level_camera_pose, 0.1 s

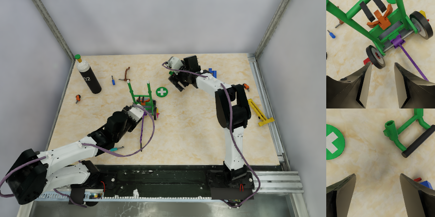R 62 876 672, -44 68 59, 62 -25 75, 75. L -178 835 438, 33 43 84, 76 40 -51, 39. Camera 946, -3 87 49, 100 4 0
R516719418456568559562475575075 L455709359533543584576540449039

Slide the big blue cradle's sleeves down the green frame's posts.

R522714417469573562548456576075
